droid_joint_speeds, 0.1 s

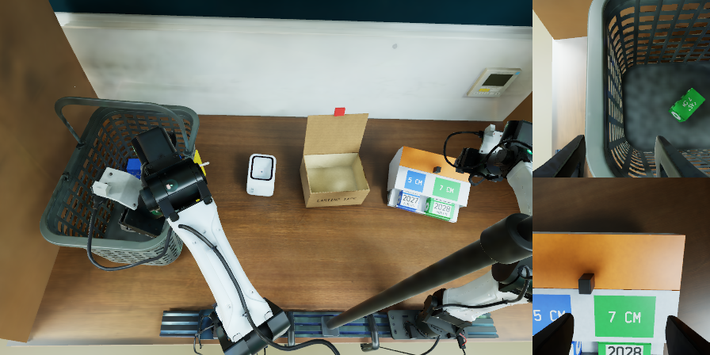R joints -23 92 79 -42 -4 -4, 396 -400 215, 55 -15 -82, -26 -97 0, 60. L joints 32 70 96 -87 -31 -42, 150 450 363, 7 66 -75, 99 -11 -1, 45. Camera -119 211 940, 54 -3 -84, 0 -100 4

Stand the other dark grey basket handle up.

[0.00, 0.00, 0.00, 0.00, 0.00, 0.00, 0.40, 0.25, -0.04, -0.10, 0.04, 0.16, 0.10, 0.54]
